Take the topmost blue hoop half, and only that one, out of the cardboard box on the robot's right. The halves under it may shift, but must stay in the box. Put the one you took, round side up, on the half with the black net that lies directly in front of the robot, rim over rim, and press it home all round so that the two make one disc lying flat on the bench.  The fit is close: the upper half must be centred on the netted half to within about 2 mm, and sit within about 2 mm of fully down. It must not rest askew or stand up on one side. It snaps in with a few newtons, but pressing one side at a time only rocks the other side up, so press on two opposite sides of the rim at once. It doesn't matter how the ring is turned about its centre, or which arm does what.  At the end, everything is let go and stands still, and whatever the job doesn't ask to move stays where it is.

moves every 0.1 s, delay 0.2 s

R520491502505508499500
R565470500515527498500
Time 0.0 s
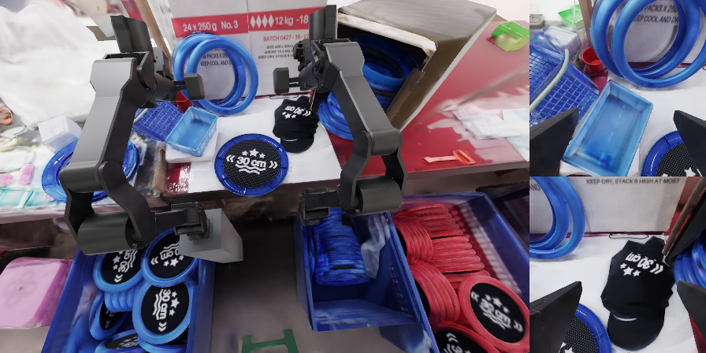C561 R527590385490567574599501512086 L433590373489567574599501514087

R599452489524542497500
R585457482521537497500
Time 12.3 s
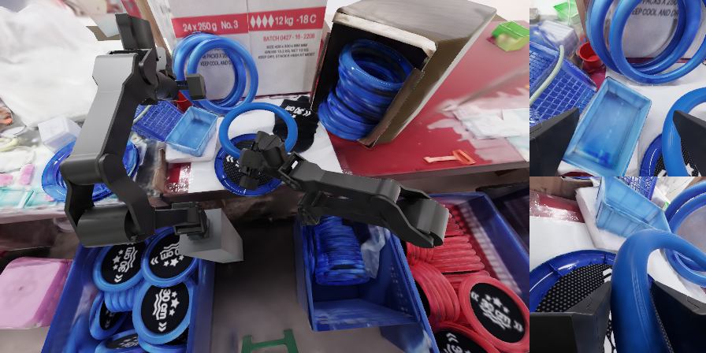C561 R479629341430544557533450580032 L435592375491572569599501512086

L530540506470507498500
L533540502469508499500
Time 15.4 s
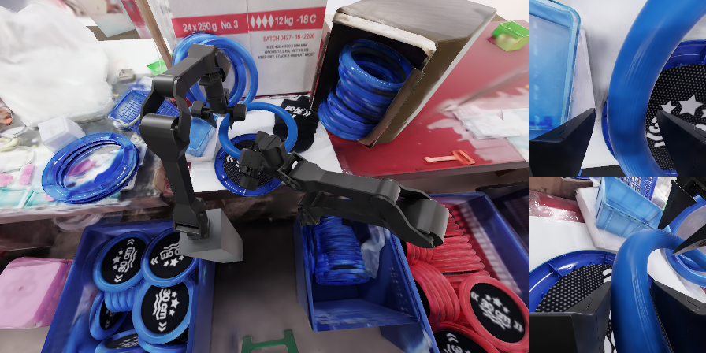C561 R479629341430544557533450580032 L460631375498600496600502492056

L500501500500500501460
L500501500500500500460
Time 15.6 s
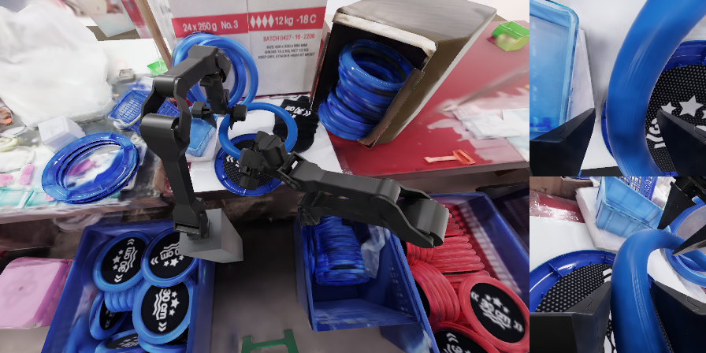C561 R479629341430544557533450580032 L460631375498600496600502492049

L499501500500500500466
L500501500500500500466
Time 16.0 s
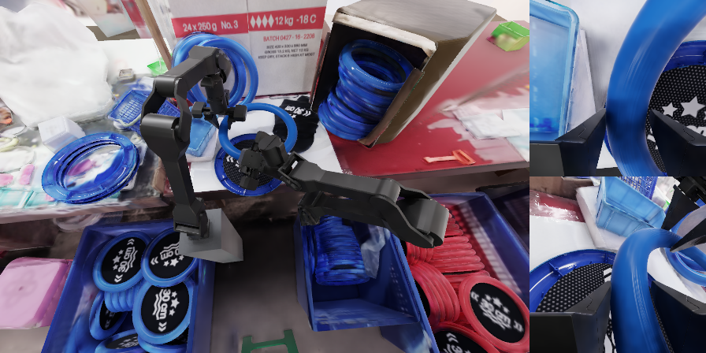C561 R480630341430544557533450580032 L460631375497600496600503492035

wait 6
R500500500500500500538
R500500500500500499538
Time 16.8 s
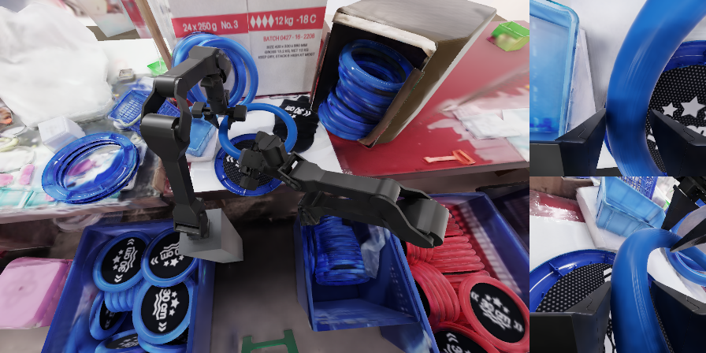C561 R480630341430544557533450580032 L460632375497600496600503492035

R500501499500500499528
R501501499499500500506
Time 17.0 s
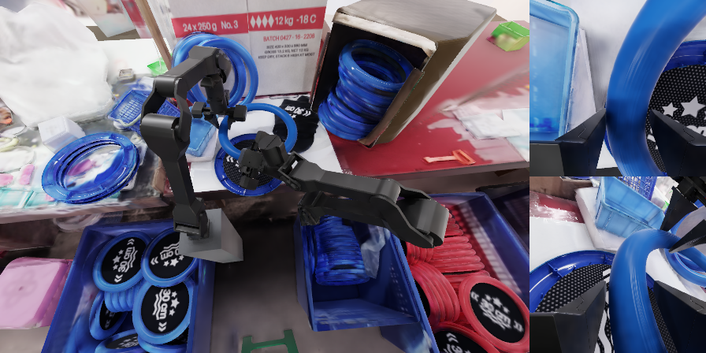C561 R479629341430544557534450580053 L460631375497600496600503492035

hold
hold
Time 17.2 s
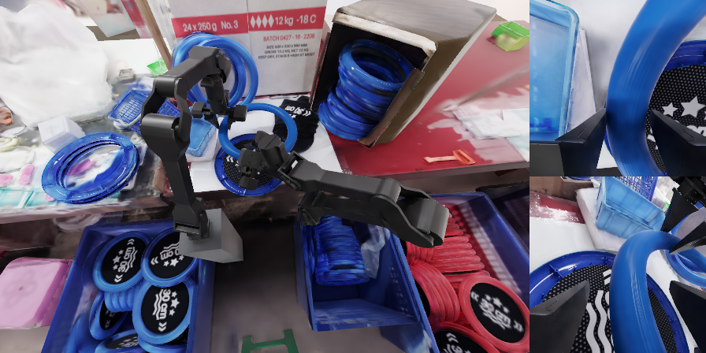C561 R479629341430544557533450580072 L460631375497600496600503492035

hold
hold
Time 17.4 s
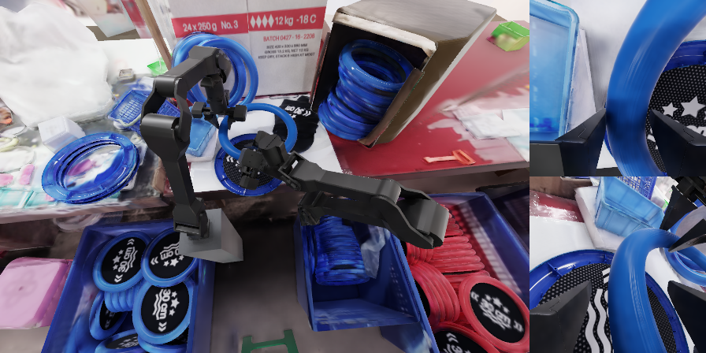C561 R480629341431544557533450580069 L460631375497600496600503492035

hold
R506490496
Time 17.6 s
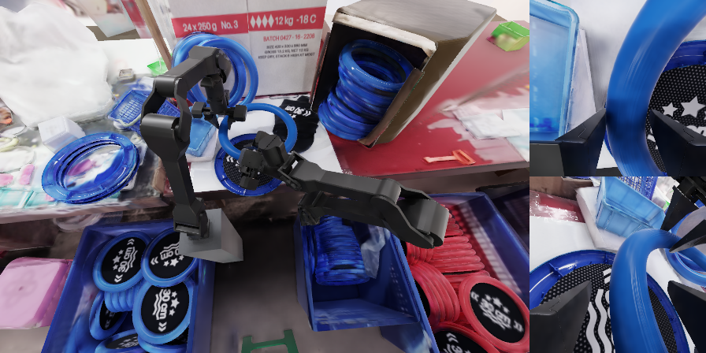C561 R480629341430544556533450580069 L460632375497600496600503492035

R512481491
R514475488
R514475488
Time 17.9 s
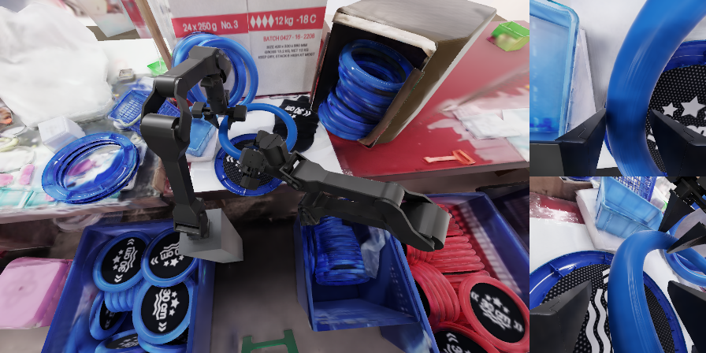C561 R481627340430544557533450580069 L460632375497600496600503492035

R509485493
R503494498
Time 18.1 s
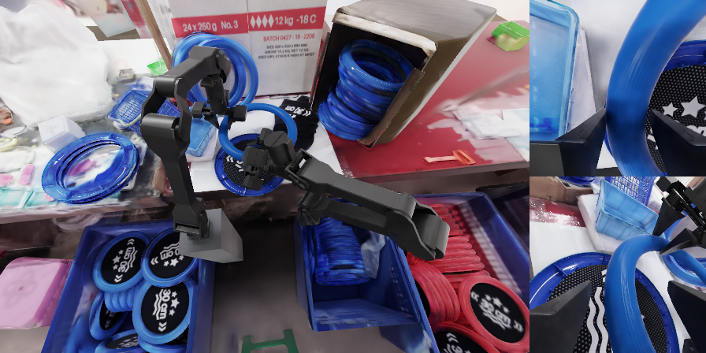C561 R484622338430544556533450580069 L460632375497600496600503492035

hold
hold
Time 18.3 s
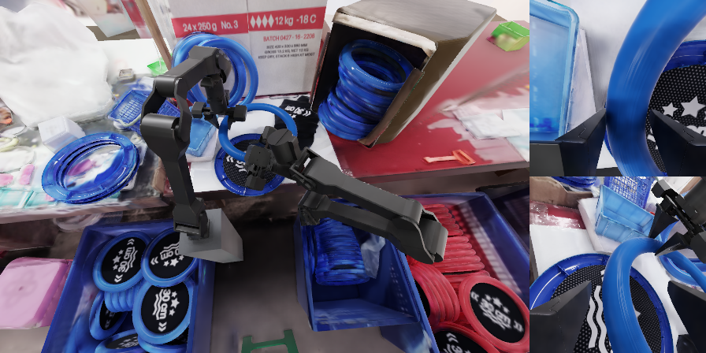C561 R485619337430545556533450580069 L460632375497600496600503492035

hold
hold
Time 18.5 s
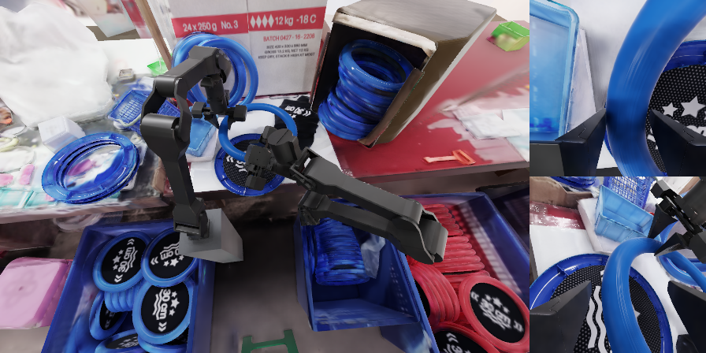C561 R485619337430544556533450580069 L460632375497600496600503492035

R501500501500501499500
R502499504498502498500
R503498508495504495500
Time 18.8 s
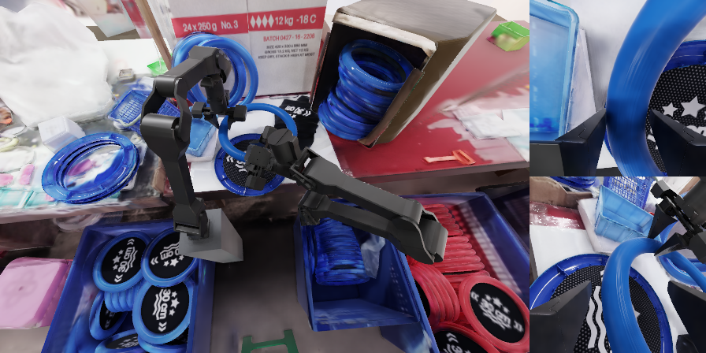C561 R485619337430544556533450580069 L460632375497600496600503492035

R505497513492507493500
R507497515489509492500
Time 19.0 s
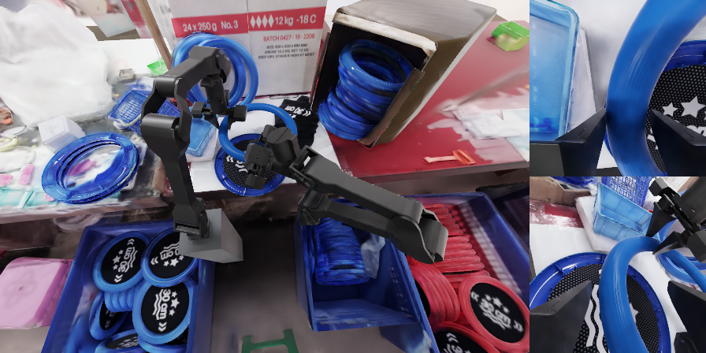C561 R486619338432547557534451580069 L460632375497600496600503492035

R510497519487511491500
R512497522485512489500
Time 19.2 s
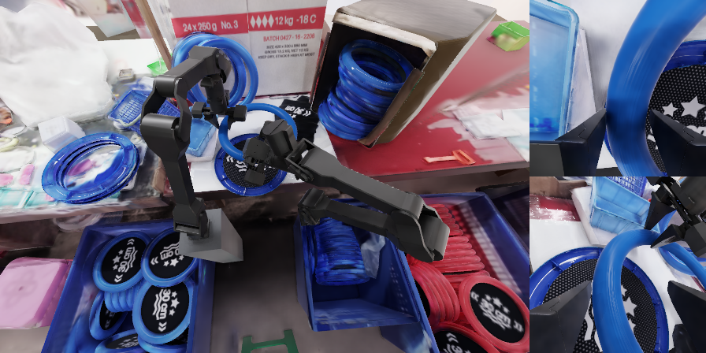C561 R487618340438554557535454582069 L460632375497600496600503492035

R514497524483514488500
R515497525481515489500
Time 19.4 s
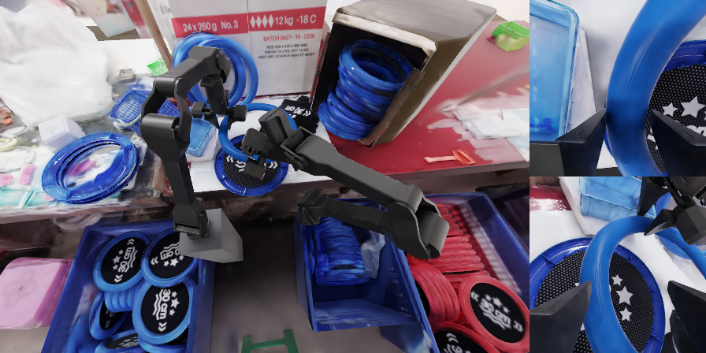C561 R489617344446563556539459583069 L460632375497600496600503492035

R518498526480516489500
R520500526480517489500
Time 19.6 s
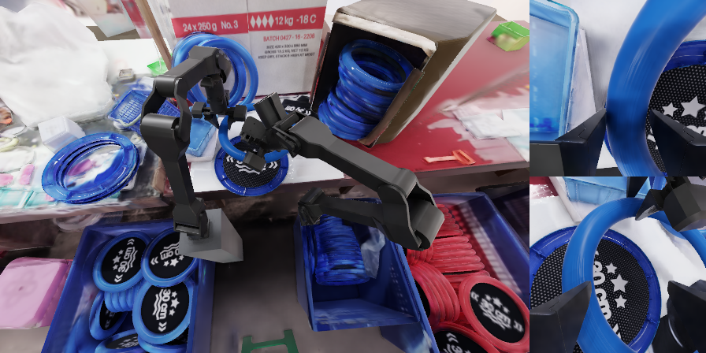C561 R492617349457573553544466583069 L460632375497600496600503492035

R521500525479517489500
R521501523479517490500
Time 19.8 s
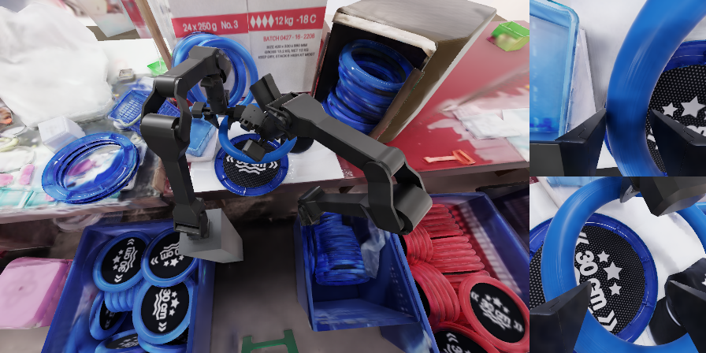C561 R495616354469583546551474582069 L460632375497600496600503492035

R523502521479517491500
R523504520481517492500
